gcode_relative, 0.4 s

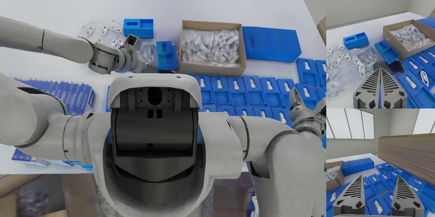R 252 -573 158, 75 -54 -38, -58 -81 0, 119. L 468 69 87, 56 -28 -78, -46 -89 -1, 0. Camera -115 -8 810, 44 -1 -90, 0 -100 1

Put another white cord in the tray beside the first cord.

T2 G91 G1 X19.8 Y29.0 Z-10.2 A-2.9 B-9.1 C3.7 S43.6
